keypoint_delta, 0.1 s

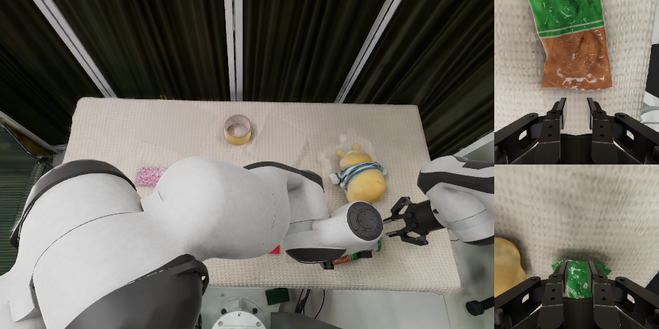R 447 817 161, -37 93 -7, 18 0 -98, 25. L 235 826 109, 2 100 0, 0 0 -100, 25. Camera 878, 4 92 39, 100 -5 0

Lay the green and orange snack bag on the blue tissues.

R505518500501500495500500504 L497512495506500497505500506
